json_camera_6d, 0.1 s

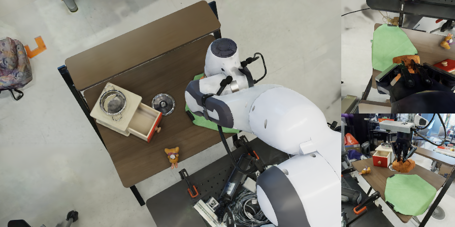R 157 -59 1108, 6 33 94, -80 58 -16, 27. Camera 1197, 0 -28 -96
{"arm": {"position": [0.157, -0.059, 1.108], "rotation": [0.603, 0.740, -0.298, -0.796, 0.584, -0.159], "gripper": 0.027}}

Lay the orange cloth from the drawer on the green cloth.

{"arm": {"position": [0.189, -0.064, 1.122], "rotation": [0.549, 0.791, -0.270, -0.835, 0.531, -0.145], "gripper": 0.000}}
